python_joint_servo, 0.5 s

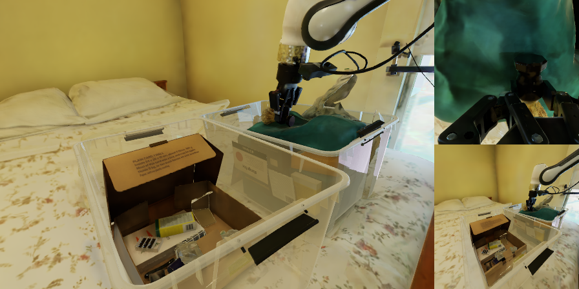R joints -7 7 18 -118 -5 131 17, 588 104 190, 12 -1 -99, 3 100 -1, 36. Camera 164 747 422, 69 -60 -40, -66 -75 -2
arm.servo_j([-0.117, 0.125, 0.310, -2.061, -0.089, 2.289, 0.290])
arm.gripper.move(0.036)

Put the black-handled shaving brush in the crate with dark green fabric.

arm.servo_j([-0.122, 0.119, 0.313, -2.074, -0.071, 2.283, 0.280])
arm.gripper.move(0.055)
